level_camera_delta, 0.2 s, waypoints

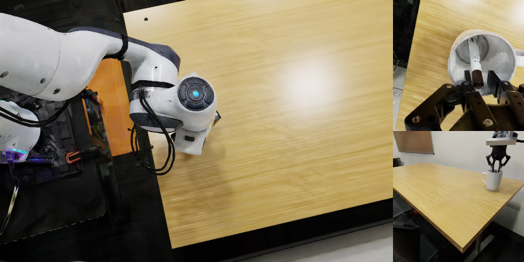R 0 1072 228, -1 100 -1, 86 1 51, 31. Camera 1193, 0 98 21, 100 0 0

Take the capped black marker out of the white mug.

R498513505500500500499
